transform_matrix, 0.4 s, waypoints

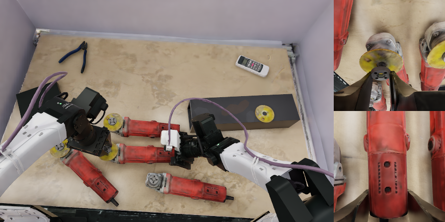R 236 -50 30, 0 80 -61, 100 0 0, 50. L 232 159 103, -1 0 -100, 97 -26 -1, 27. Camera 42 -24 822, 41 -1 -91, 3 -100 2
right matrix: 0.003 1.000 -0.001 0.236 0.605 -0.001 0.796 -0.050 0.796 -0.003 -0.605 0.030; gripper: 0.050
left matrix: 0.255 0.967 -0.010 0.232 0.967 -0.255 -0.003 0.159 -0.005 -0.009 -1.000 0.103; gripper: 0.027

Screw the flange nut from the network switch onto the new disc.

right matrix: 0.004 1.000 -0.002 0.236 0.606 -0.001 0.795 -0.050 0.795 -0.004 -0.606 0.030; gripper: 0.008
left matrix: 0.255 0.966 -0.041 0.232 0.967 -0.255 0.016 0.159 0.005 -0.044 -0.999 0.096; gripper: 0.000
